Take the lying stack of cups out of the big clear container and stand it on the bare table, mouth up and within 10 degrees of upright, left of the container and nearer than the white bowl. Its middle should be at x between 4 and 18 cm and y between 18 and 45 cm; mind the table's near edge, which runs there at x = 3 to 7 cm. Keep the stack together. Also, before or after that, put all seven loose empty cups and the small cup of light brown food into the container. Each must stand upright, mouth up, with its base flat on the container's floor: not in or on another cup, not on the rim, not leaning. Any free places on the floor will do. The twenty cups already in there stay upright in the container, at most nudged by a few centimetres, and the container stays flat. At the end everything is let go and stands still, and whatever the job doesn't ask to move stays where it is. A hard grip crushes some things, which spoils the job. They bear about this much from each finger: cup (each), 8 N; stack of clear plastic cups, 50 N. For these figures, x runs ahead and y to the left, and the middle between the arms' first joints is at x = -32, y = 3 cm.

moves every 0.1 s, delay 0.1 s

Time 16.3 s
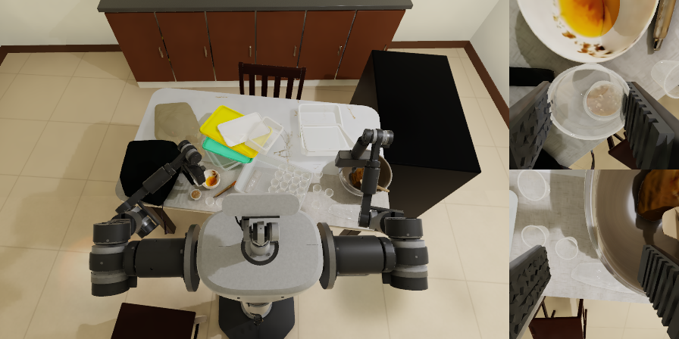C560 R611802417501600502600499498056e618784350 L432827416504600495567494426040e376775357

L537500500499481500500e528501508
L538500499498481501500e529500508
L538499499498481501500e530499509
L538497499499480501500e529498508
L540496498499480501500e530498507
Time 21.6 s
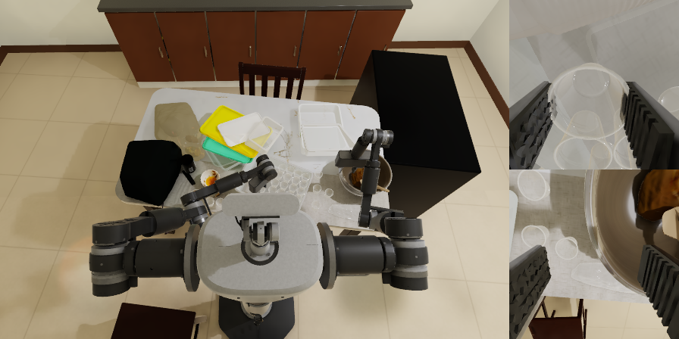C560 R611802417501600502600499498056e618784350 L509840410500600500571500571040e438768361

L500506500e505502495
L501505498
L500503499
L500502499500500501509
L500501499500500501509
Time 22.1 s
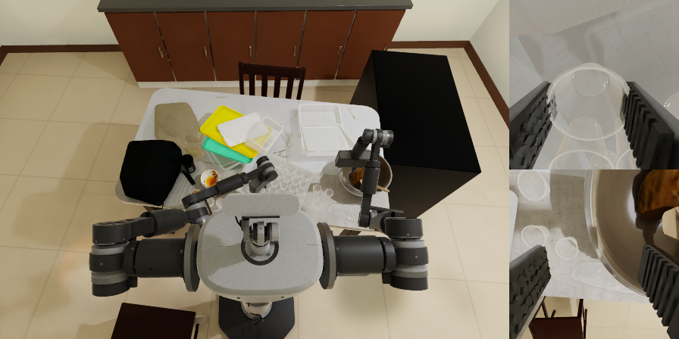C560 R611802417501600502600499498056e618784350 L509842411499600500571500571045e439769360

hold
hold
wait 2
L500494500
L500488500
L500486501
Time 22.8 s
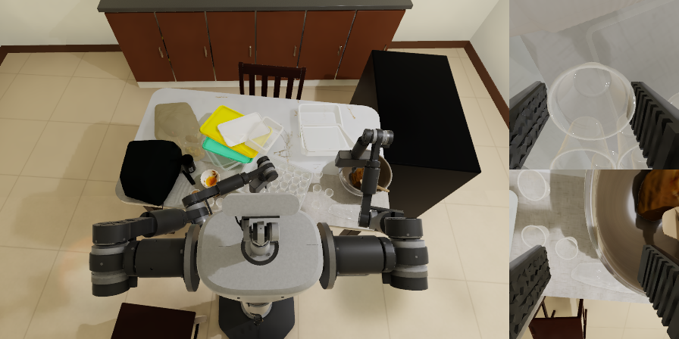C560 R611802417501600502600499498056e618784350 L509840410499600500571501571048e440769360

L500486501
L501489501
L501489501500500499506
L500487500500500499506
L500488501
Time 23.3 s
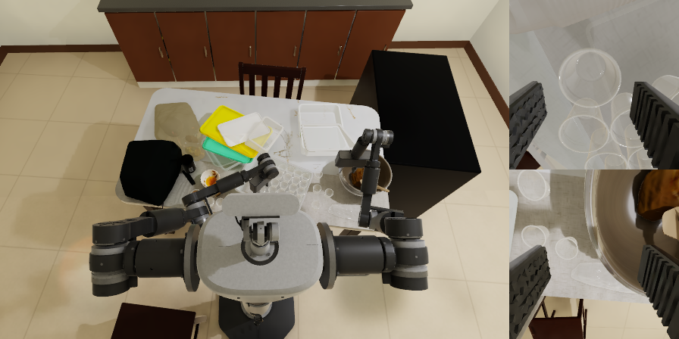C560 R611802417501600502600499498056e618784350 L510833410500600500571500570054e440768360

L500494501
hold
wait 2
L500500501500501500500e500499501
L499499503501505500500e498498502
L497498506502510500500e495499504
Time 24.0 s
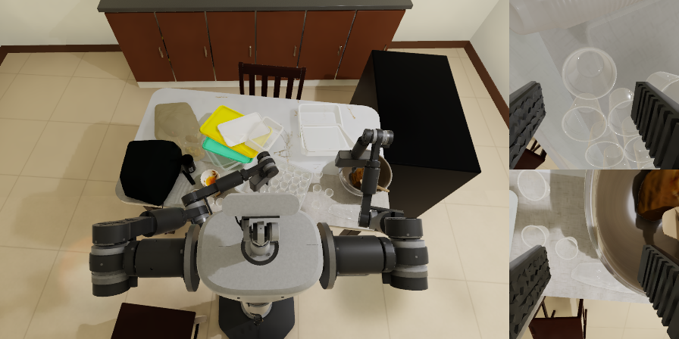C560 R611802417501600502600499498056e618784350 L510832410500600500573500568054e438768361

L496498509502514500500e492498506
L494498511503518499500e489498508
L493497512504520499500e486498509
L492497513504523500500e485497510
L491496514504525500500e485496510
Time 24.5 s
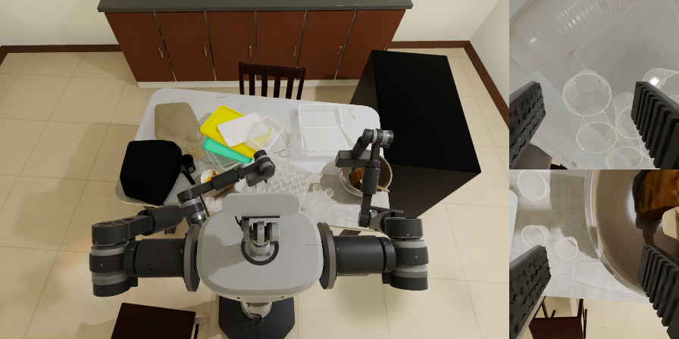C560 R611802417501600502600499498056e618784350 L507830415502600505593496538054e433766365

L491496515505526500500e483495511
L490496514505526501500e483495511
L490496513505526502500e484494510
L491497512505525502500e484494510
L490497510504524502500e484495509
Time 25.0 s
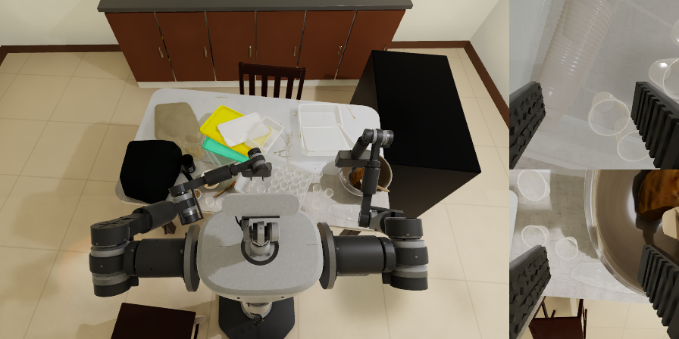C560 R611802417501600502600499498056e618784350 L503828422506599512599496487054e425764370

L490497509504522502500e485495508
L492497508503518502500e487495507
L493498506503515501500e490496506
L495498505502511501500e492497504
L496500503501506501500e496498503
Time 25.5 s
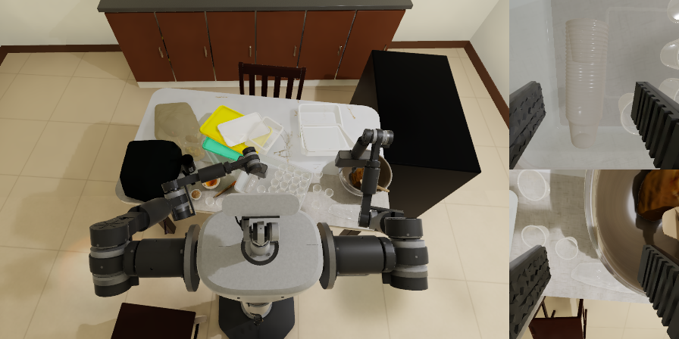C560 R611802417501600502600499498056e618784350 L500827425508599515590500456054e419762373

Le498499501
hold
hold
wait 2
L500506500497500502500
L500512500494500503500
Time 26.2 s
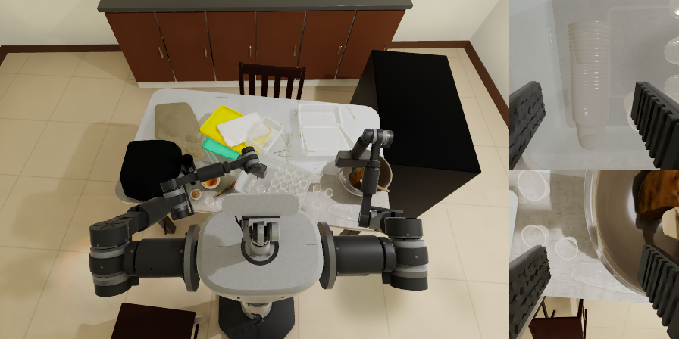C560 R611802417501600502600499498056e618784350 L498829425506599514589501454054e420762373

L500512500493500503500e524503491
L501512500493500504500e528504489
L505515496492499503500
L503512498493500503500
L502511500497500502500
